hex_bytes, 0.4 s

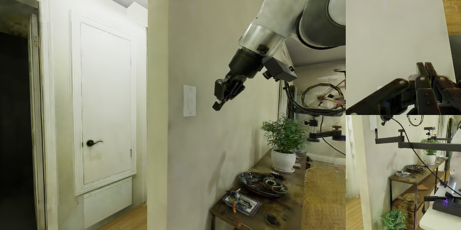R 140 -5 448, -36 80 49, -77 5 -64, 5. Camera 531, 0 5 100, 100 -1 0

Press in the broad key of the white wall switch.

5E47198A78BB5FE8F0FFD
